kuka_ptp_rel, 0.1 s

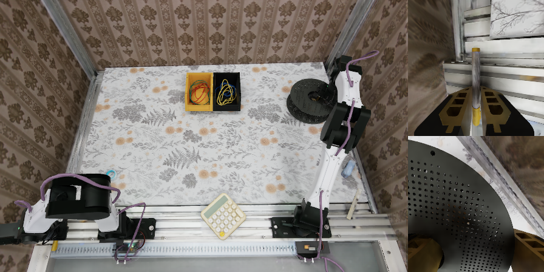R joints -17 142 131 -68 4 24, 488 -491 49, 13 -13 -98, -70 -72 1, 78. L joints 99 78 35 -34 15 97, 0 547 19, 20 26 -95, 2 -97 -26, 11. Camera -160 3 952, 49 3 -87, 0 -100 -3

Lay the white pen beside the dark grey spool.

R: PTP_REL {A1 -0.01, A2 0.03, A3 0.14, A4 -0.10, A5 0.03, A6 -0.01}
R: GRIP(55.4)
L: GRIP(0.0)
